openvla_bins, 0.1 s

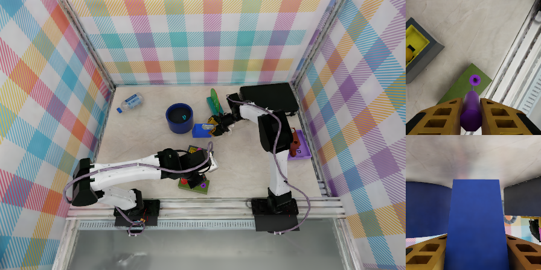R 34 -31 1039, -83 40 39, 18 85 -50, 40. L -8 168 828, 37 31 88, 46 76 -46, 15. Camera 967, -1 -50 -87

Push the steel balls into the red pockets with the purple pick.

128 128 128 128 128 128 0 128 130 130 128 128 128 0
